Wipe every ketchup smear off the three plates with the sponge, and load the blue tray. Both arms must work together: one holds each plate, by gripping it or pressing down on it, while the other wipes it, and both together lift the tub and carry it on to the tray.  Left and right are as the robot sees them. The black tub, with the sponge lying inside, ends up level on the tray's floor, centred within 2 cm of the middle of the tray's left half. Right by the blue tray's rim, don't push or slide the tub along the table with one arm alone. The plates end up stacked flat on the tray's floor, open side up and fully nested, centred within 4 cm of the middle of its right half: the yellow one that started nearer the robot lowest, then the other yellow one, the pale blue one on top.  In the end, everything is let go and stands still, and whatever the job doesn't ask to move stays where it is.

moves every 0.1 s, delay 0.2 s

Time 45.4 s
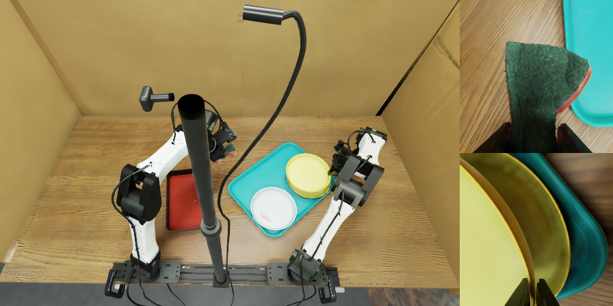C555 R603734385463593505592537492003 L493706394540587529557501418031

R505524492495501498498 L503495497
R505524492495501498498 L501501498
R505523493495501498498 L500502499
R505520493495501498498
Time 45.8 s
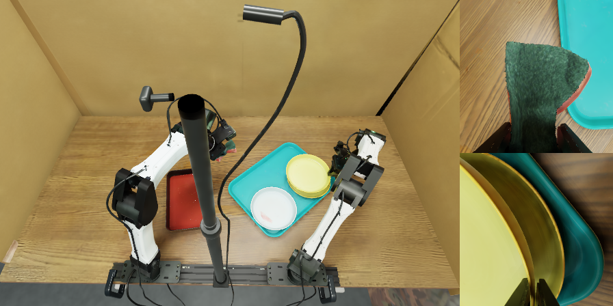C555 R604737385464593506593537492003 L493702393543585531557501418031

R505518493496501498498
R505516493496501498498
R505515492496501498498
R505514493496501498498
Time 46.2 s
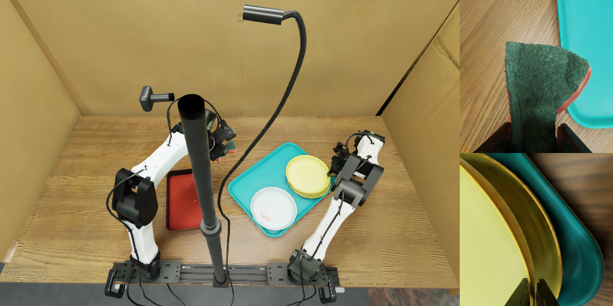C555 R604738385463593506593537492003 L493702393543585531557501418031

R504512494496501498498
R503509496497501499498
R502505497
R501503499
